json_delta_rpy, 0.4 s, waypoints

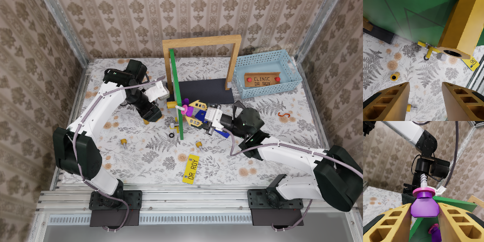R 221 13 304, 30 94 16, 82 -34 47, 33. L 290 146 192, 9 -40 -91, -86 -50 13, 45. Camera -181 22 950, 49 3 -87, 0 -100 -3

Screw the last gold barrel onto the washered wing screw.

{"right": {"position": {"x": 89.1, "y": -19.7, "z": 25.0}, "rotation": {"roll": -15.5, "pitch": -18.0, "yaw": -4.9}, "grip": 0.00}, "left": {"position": {"x": 49.3, "y": 50.9, "z": -67.8}, "rotation": {"roll": 16.3, "pitch": 5.9, "yaw": 18.7}}}
